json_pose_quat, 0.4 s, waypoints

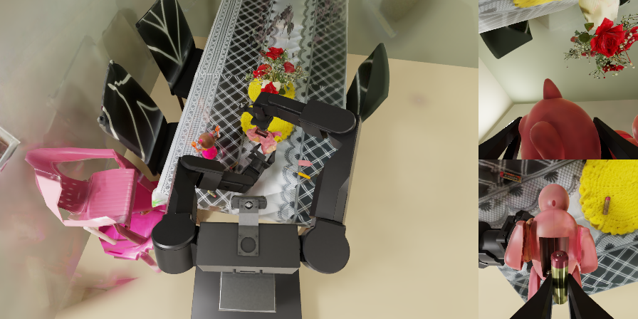R 531 -58 268, 3 -6 -100, 88 -47 5, 13. L 516 -88 140, 86 -50 6, 45 82 36, 66. Camera -160 4 1281, 47 3 -88, 3 -100 -2
{"right": {"position": [0.531, -0.058, 0.268], "rotation": [0.032, 0.857, 0.515, -0.003], "gripper": 0.013}, "left": {"position": [0.516, -0.088, 0.140], "rotation": [0.727, 0.298, 0.616, -0.057], "gripper": 0.066}}

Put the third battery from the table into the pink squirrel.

{"right": {"position": [0.532, -0.059, 0.262], "rotation": [0.037, 0.856, 0.515, -0.002], "gripper": 0.007}, "left": {"position": [0.520, -0.086, 0.135], "rotation": [0.726, 0.291, 0.621, -0.048], "gripper": 0.025}}
